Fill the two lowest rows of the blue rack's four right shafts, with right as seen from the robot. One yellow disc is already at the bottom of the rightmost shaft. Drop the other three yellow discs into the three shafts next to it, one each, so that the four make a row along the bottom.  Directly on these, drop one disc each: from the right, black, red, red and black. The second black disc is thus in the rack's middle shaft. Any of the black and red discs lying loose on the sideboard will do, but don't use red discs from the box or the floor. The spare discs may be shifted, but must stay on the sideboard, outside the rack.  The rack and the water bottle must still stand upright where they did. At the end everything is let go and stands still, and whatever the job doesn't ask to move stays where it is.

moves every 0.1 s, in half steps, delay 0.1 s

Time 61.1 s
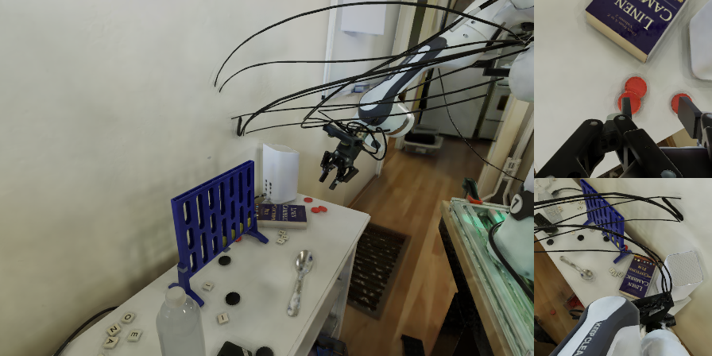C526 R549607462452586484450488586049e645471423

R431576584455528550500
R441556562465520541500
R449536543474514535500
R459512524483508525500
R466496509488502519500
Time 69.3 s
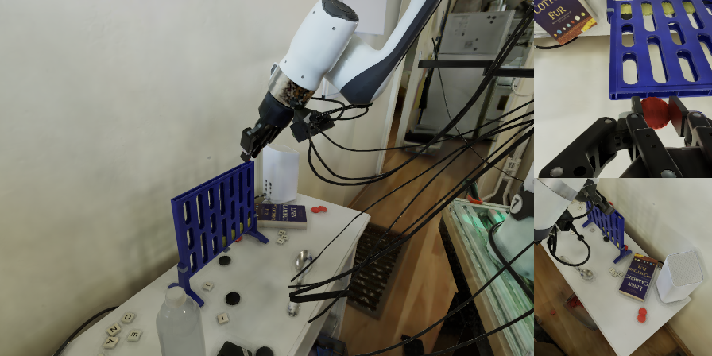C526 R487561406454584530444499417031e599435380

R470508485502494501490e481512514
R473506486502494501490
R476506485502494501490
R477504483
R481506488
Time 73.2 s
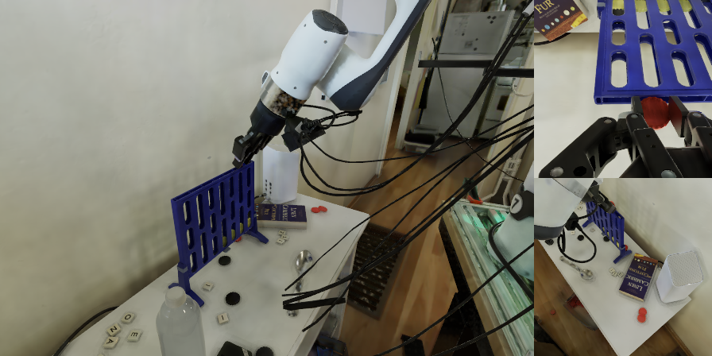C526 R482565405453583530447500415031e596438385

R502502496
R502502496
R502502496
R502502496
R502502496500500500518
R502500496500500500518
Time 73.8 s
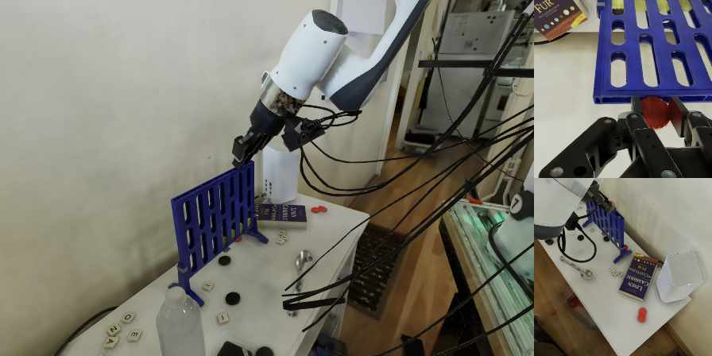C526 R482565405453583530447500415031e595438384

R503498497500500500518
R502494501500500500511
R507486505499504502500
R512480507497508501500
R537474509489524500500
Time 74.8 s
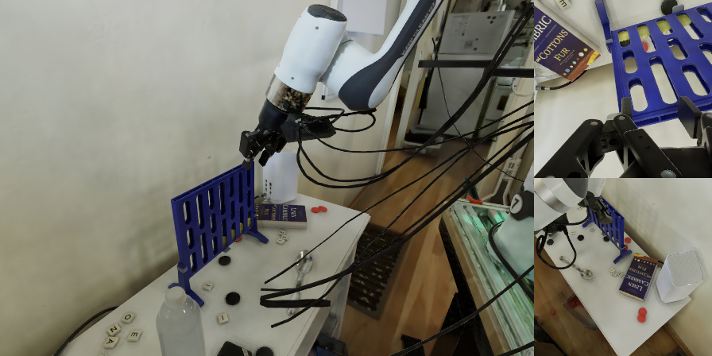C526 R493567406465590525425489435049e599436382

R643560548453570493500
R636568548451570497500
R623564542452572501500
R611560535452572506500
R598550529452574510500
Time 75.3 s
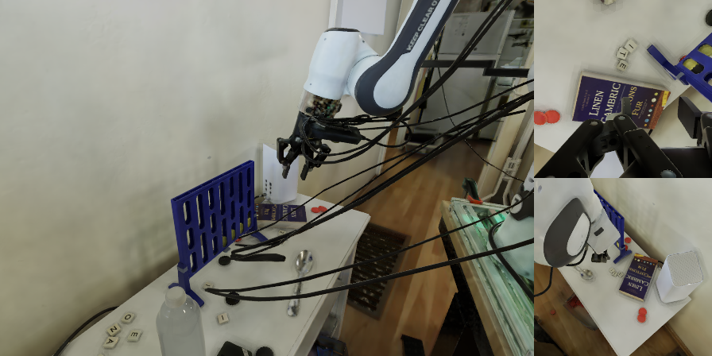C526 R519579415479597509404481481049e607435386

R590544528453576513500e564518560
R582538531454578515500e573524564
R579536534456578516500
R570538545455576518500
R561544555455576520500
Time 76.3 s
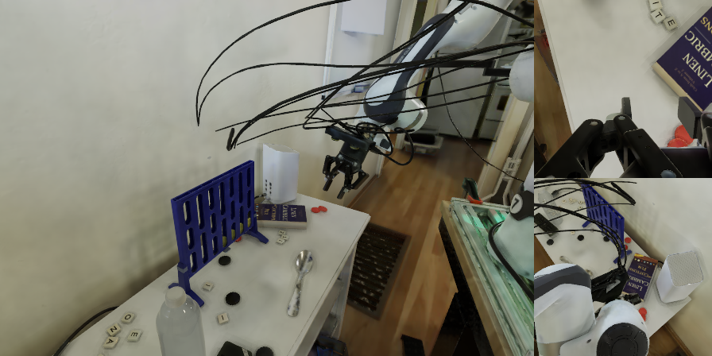C526 R549602435459589479435488575049e637457415

R492590625447546551500
R492576614457542555500
R494562604466540555500
R492540584476532546500e582652496
R490520570484524537500e553608492
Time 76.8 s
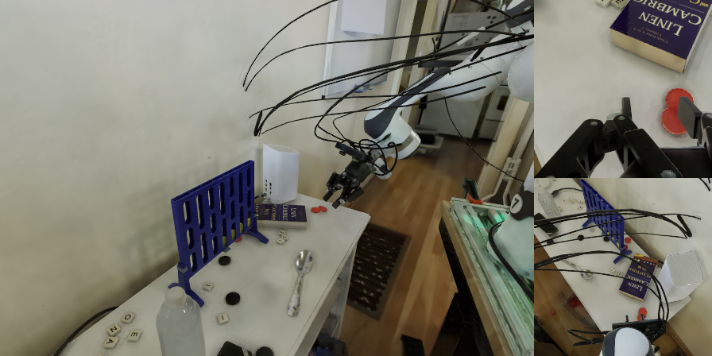C526 R551619451433568470459500591049e659490425

R489500552492514523500
R490486539496508514500
R494476530499504508500
R497470527499502506500
R500470526501500507500
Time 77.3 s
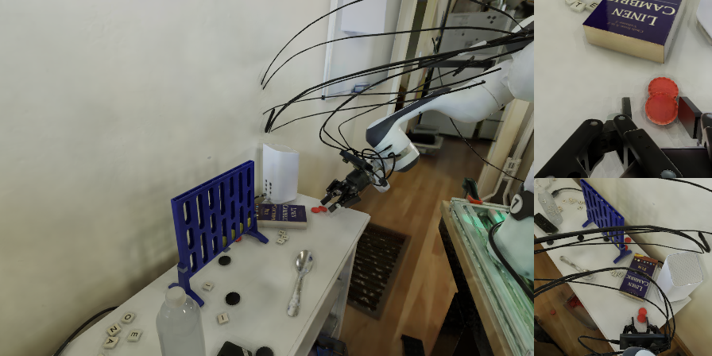C526 R550624456424559472466501594049e665503425

R500470526
R502476520
R505482513
R509490504
R510494498
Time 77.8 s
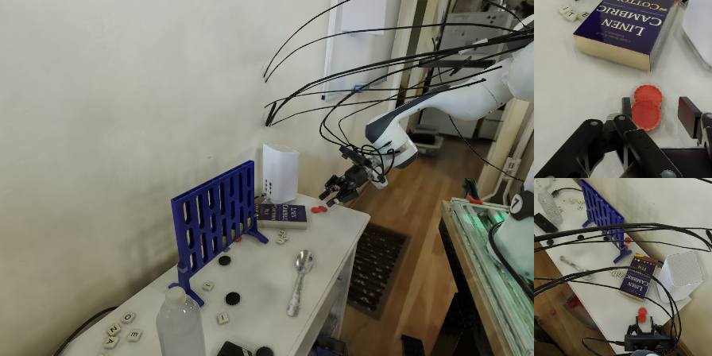C526 R549621459422557473467500594049e665503425

R508498497
R504498495
R501498494
R501498494
R500498496
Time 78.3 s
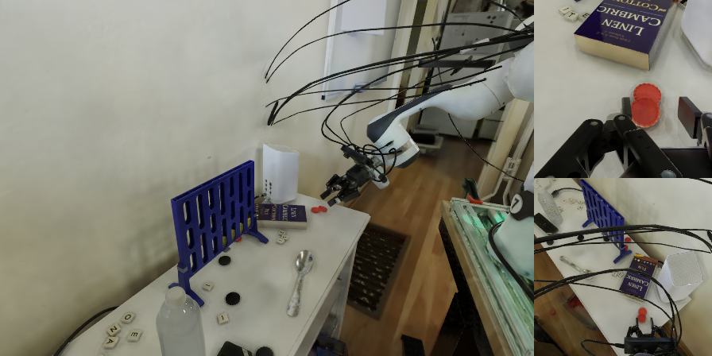C526 R550621459422556473466500594049e666502424

hold
hold
hold
hold
hold
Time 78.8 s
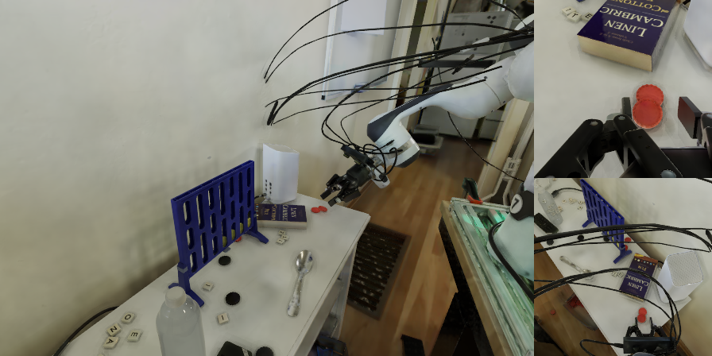C526 R550620459423557472466500594049e666502424

hold
R496510498
R492518494
R489528491
R485540489
R484544491
R485544496
R487542501
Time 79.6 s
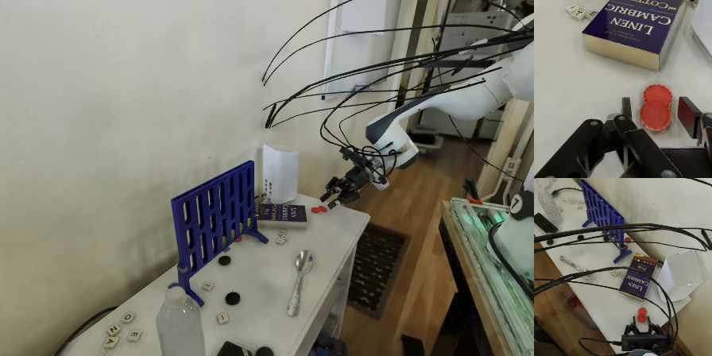C526 R549622456423557471465501594049e665502425

R491540507
R492534509
R493530510
R492526509
R492526509
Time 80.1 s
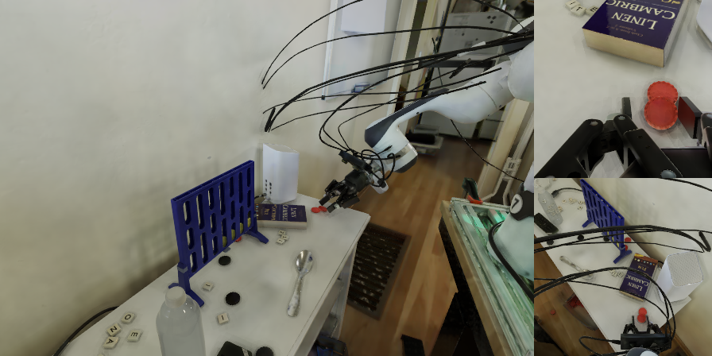C526 R549624456423557471465501594049e664504425

R492524509
R492524509
R492522508
R494516504
R497510503
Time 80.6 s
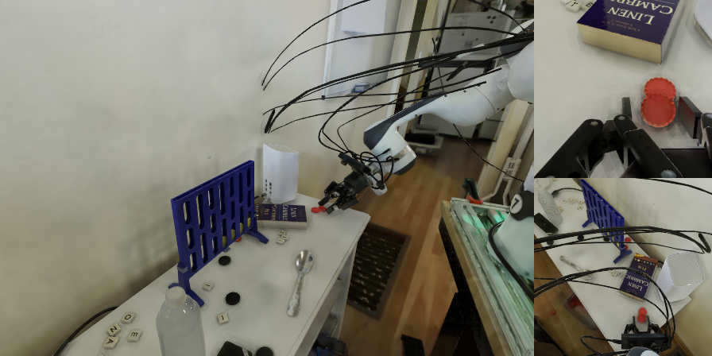C526 R548627457423557472466500594049e663506426

R499504502
R502504501
R502504501
R502504501
R502504501
R502504501
R502504501
R502504501
R502504501
hold
R502504501501502498460
R502504501501502498460
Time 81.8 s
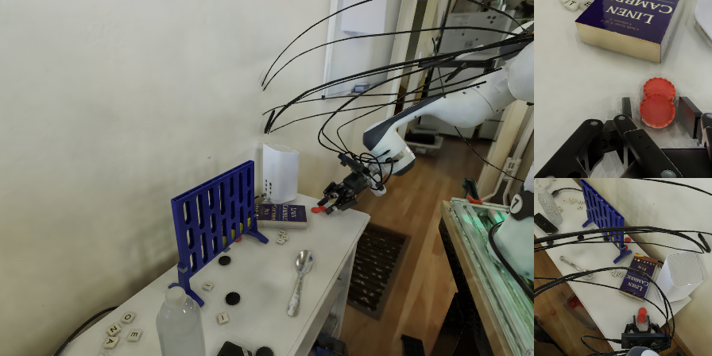C526 R548627457422557472466500594047e663507426

R502504501499502497460
R503504499499502497463
R503504499499502497468
R503502499499502497468
R504498500499502497468
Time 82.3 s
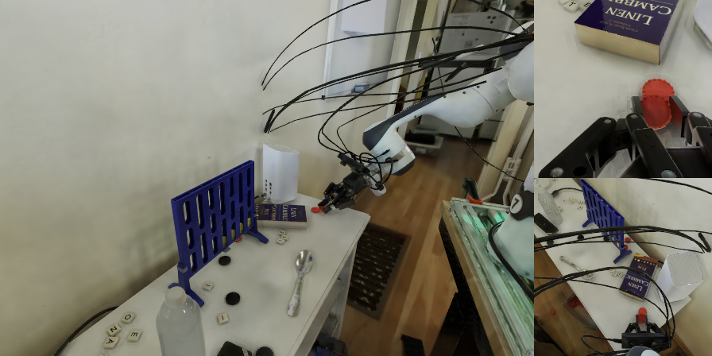C526 R547627457422557472466500594031e663506426

R506492501
R509486499502500496490
R512478498502498494490
R519448486510486482490
R525418472519476471490
R523388442528466460490
R522366414535458450490
R518364386543454446490
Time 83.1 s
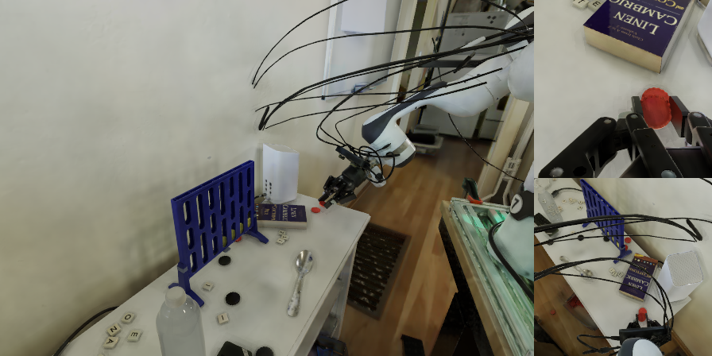C526 R547620456429565472457492590031e660496426

R524368369549452442490
R522380362554450445490e333228387
R525388361560448447490e322244352
R518396377561444450490
R512402392562440452490
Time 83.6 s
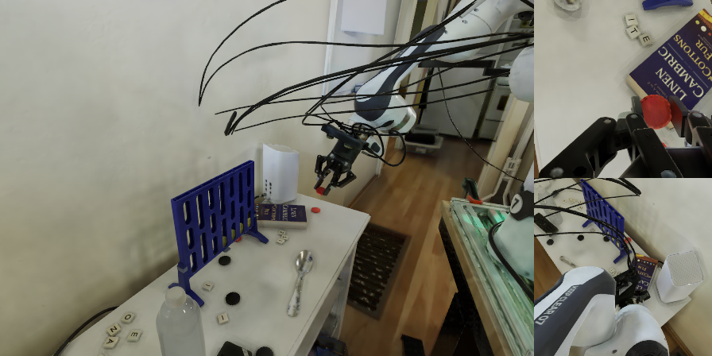C526 R539599436453586478428478566031e638460417

R499408417561438454490
R490414437561436459490
R477418451561434463490
R472422460560432467490
R466426468558434471490
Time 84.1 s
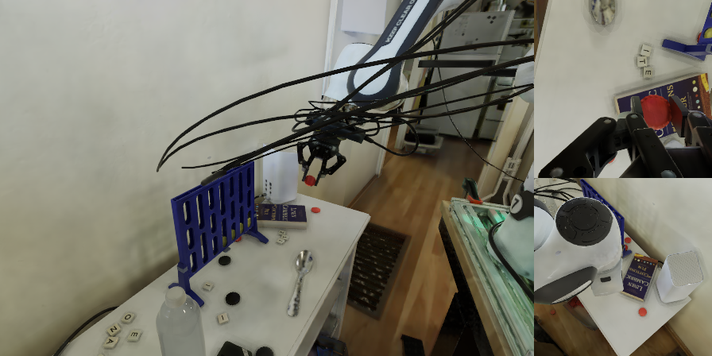C526 R527583419474596495405476520031e613437392

R456426477559434475490
R443424480560436482490
R433424480560438487490
R431428479559444495490
R431434479555448499490
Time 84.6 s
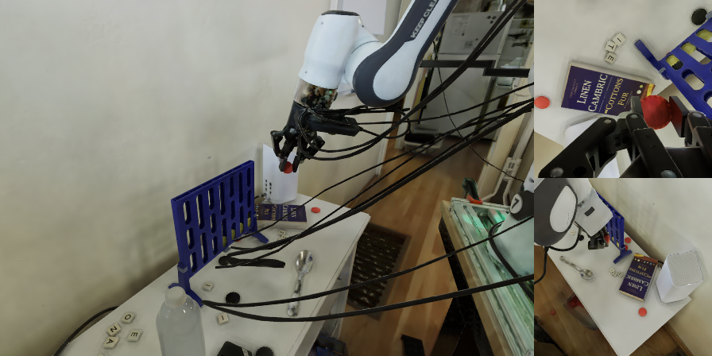C526 R510570410476595519407484466031e605432376

R435444483550454504490
R437452488545456506490
R437464495542460509490
R436476497537462509490
R436496501530464511490
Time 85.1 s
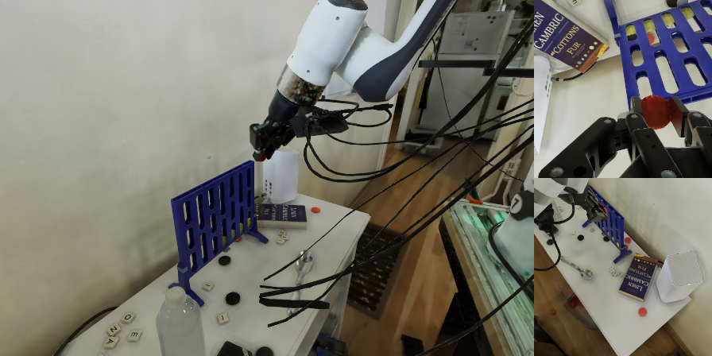C526 R494560404460585534427493432031e603432373

R437510506526466511490
R448522510518474510490e464528550
R457528514512482507490e467528547
R470524513508490506490
R480518511507494505490
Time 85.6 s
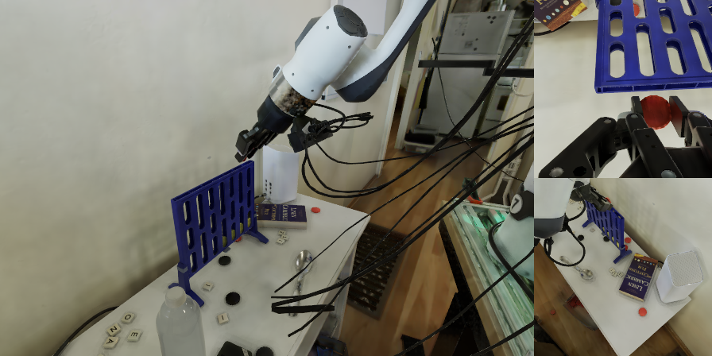C526 R484560403447577535444499417031e598435379

R492508509
R500504511
R504500511
R505498509504506502490
R507498509504506502490
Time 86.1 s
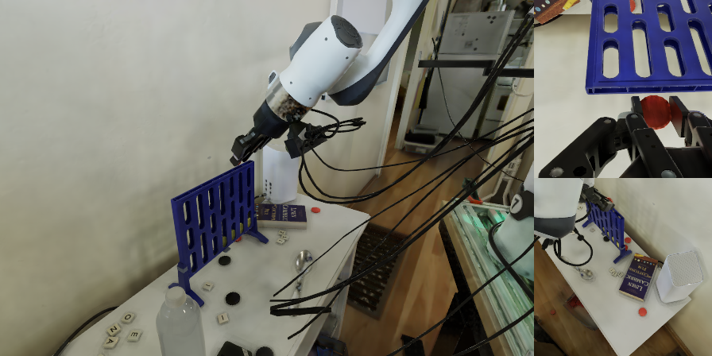C526 R481562403445576534447499415031e596437383

R506498507
R507498505
R507498503
R508498501
R507498499
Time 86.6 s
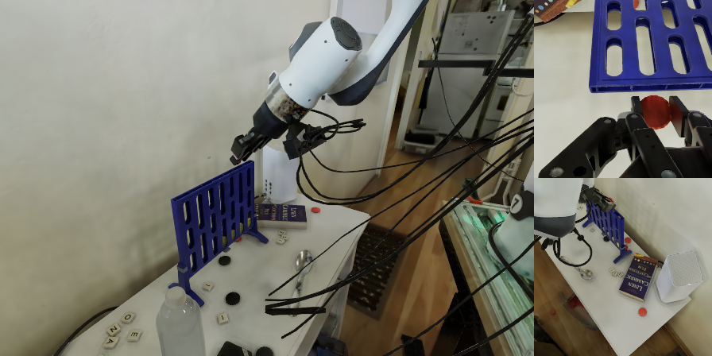C526 R481562404445575536445499417031e596437383

R507498499
R506498501
R504496500
R504496502
R502496501
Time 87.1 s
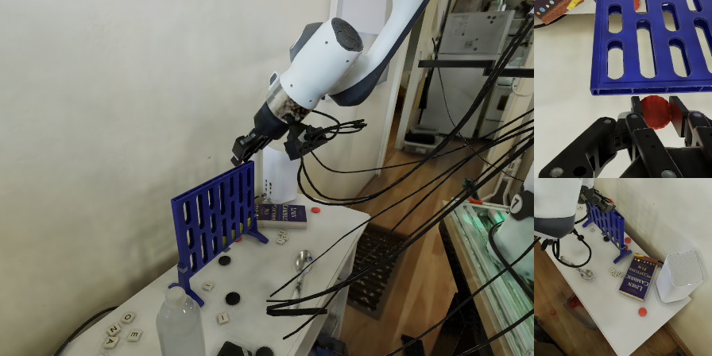C526 R482563404445575536445500417031e596437383

R502496501
hold
hold
hold
hold
